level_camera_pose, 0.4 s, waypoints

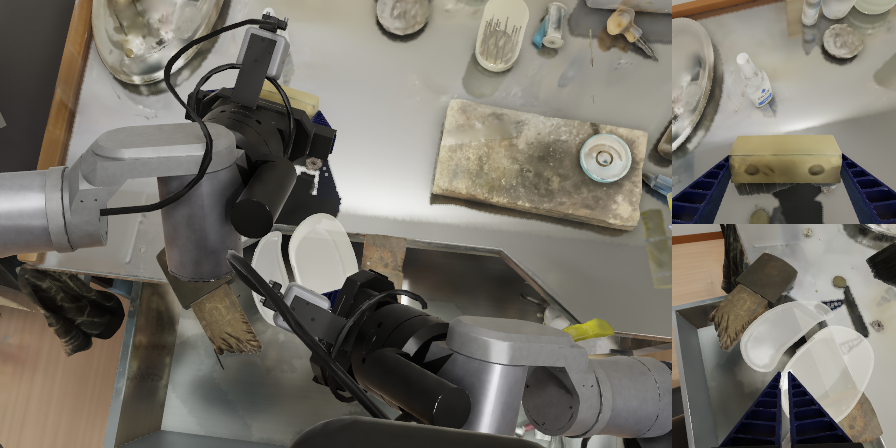R -49 806 113, -56 74 37, 41 -13 90, 8. L -91 782 346, 15 73 67, 96 7 -29, 96. Camera 861, -3 97 25, 100 3 0
R488702278444574537541487590008 L477696337515573567596507471096

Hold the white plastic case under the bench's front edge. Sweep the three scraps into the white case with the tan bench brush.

R486712274444574536541488590000 L477696337515573567595506471056
